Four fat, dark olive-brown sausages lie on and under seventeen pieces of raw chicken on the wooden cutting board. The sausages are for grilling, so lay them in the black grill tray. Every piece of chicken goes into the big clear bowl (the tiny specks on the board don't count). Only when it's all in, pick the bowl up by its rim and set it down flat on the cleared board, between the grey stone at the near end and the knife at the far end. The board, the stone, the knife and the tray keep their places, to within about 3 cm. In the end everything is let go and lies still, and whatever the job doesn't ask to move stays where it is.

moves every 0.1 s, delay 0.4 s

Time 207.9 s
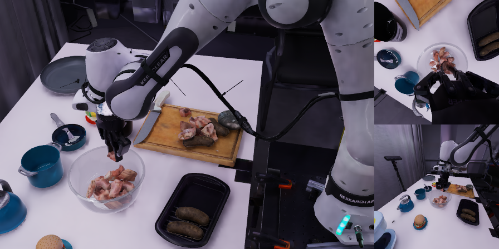C542 R449708445497600497565500424032e548578429

R484538483503503497490
R488544490503503498490
R490548496504502499490
R493540502504502499490
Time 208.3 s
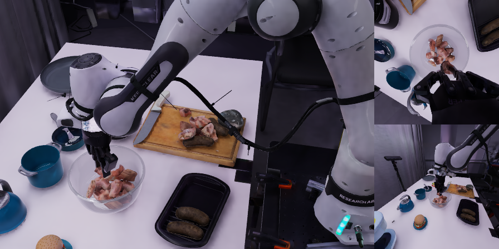C542 R442714435498600497565499424032e542583427

R495532505504502499490
R495517505504502500490
R495507505505501500490
R496501505505501500515
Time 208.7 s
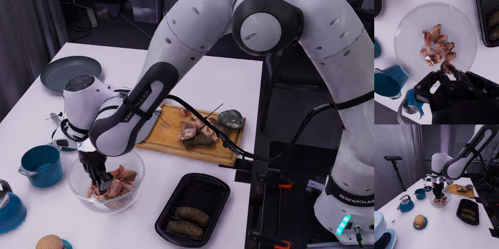C542 R440726431500600496565497424032e536590427

R498498504505501500515
R499499504505501500515
R500500504505501500508
R501500503504501500500
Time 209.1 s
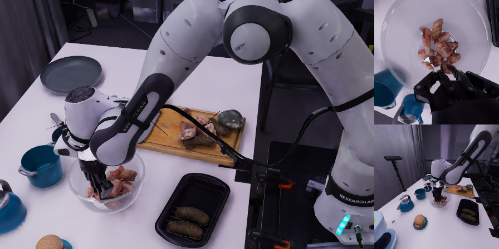C542 R439731431500600496564497423032e533594428

hold
hold
R501499501
R501498501
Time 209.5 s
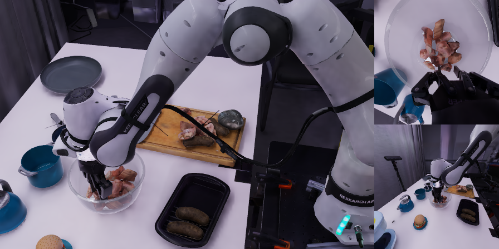C542 R439731432500600499564499423047e533594427

R501498501
R501498500
R502483500
R502468500
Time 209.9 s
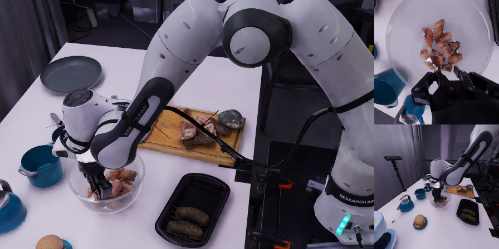C542 R439731432500600500564500423047e533594426

R508449508500502499517
R516435516499504498517
R526442525498507497514
R533454530498509497500
R538469532497510497500
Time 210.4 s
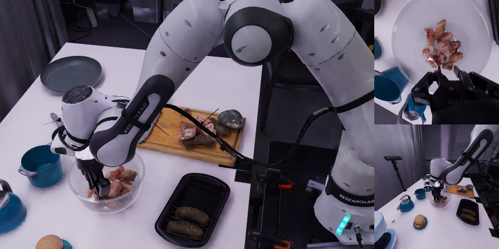C542 R437726433498600501563502423049e535591426

R532484521497507497500
R532492522497508498500
R532495524497508498500
R533496529497509498500
